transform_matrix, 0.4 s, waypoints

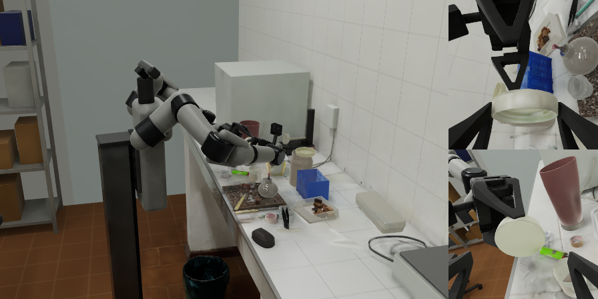R 409 -73 196, -5 99 -9, 91 1 -41, 89. L 396 -10 189, 43 -87 -25, -45 4 -89, 59. Camera -368 -1632 814, 35 87 -34, 93 -38 0
right matrix: 0.409 0.911 -0.050 0.409 0.106 0.007 0.994 -0.073 0.906 -0.412 -0.094 0.196; gripper: 0.089
left matrix: -0.787 -0.446 0.427 0.396 -0.495 0.041 -0.868 -0.010 0.369 -0.894 -0.253 0.189; gripper: 0.059

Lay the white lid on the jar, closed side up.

right matrix: 0.435 0.899 -0.044 0.407 0.111 -0.005 0.994 -0.072 0.894 -0.437 -0.101 0.192
left matrix: -0.787 -0.446 0.426 0.396 -0.494 0.042 -0.869 -0.010 0.369 -0.894 -0.254 0.189; gripper: 0.054
